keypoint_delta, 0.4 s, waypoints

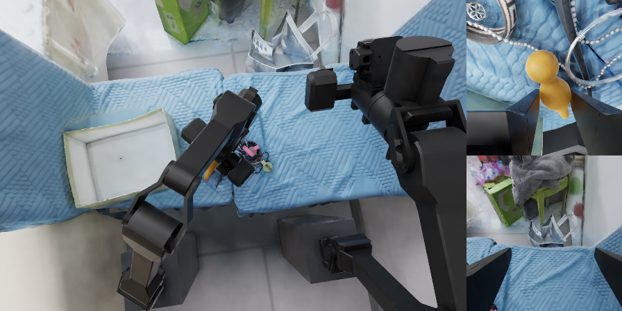R 204 493 241, -10 64 76, 99 0 14, 86. L -50 754 106, -26 93 -26, 75 2 -67, 29. Camera 776, 1 99 17, 100 -1 0

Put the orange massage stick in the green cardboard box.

R500500500495500499504500501 L502492502492499507509500493
